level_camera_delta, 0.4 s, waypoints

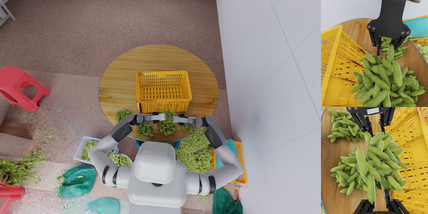R 151 1133 563, -52 73 44, 13 -44 89, 18. L 21 1129 575, 57 70 42, 10 45 -89, 18. Camera 1309, 2 86 51, 100 -2 0

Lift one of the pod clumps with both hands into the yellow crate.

R492475512501499502500 L510476510500504499499
